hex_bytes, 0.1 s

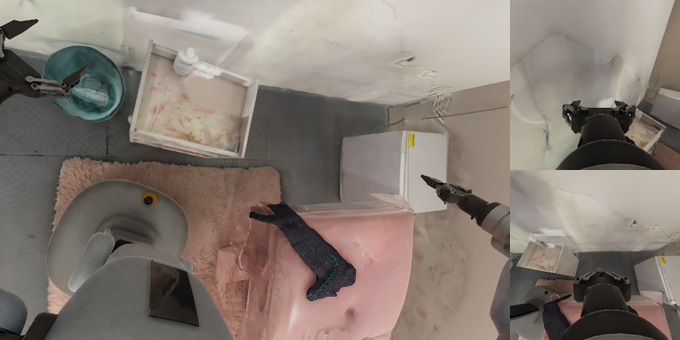R 771 521 -50, 1 90 44, 100 1 -4, 0. L -111 622 217, 64 30 70, 74 -2 -67, 103. Camera 1025, 41 91 -4, 91 -41 0

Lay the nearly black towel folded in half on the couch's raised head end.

7B778380D8137B87BBE69800800800800800800000
